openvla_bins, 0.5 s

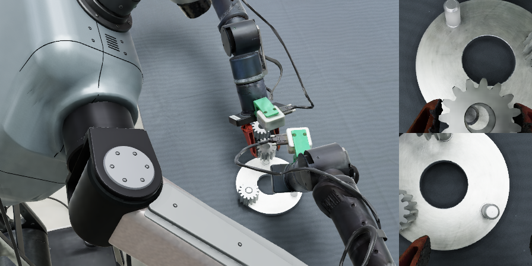R 178 96 1113, -3 19 98, 100 -6 4, 57. L 134 31 1203, 24 93 26, -93 30 -23, 42. Camera 1049, 0 -59 -81

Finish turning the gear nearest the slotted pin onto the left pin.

128 128 128 128 128 128 161 128 131 132 129 128 128 0
